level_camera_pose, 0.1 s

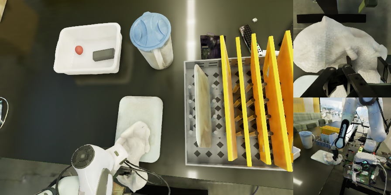R -314 839 -97, -2 97 -23, -100 -1 6, 45. Camera 906, -23 94 26, 97 24 0
R421710226498597477400499506045

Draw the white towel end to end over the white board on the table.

R422708224498597478400500508005
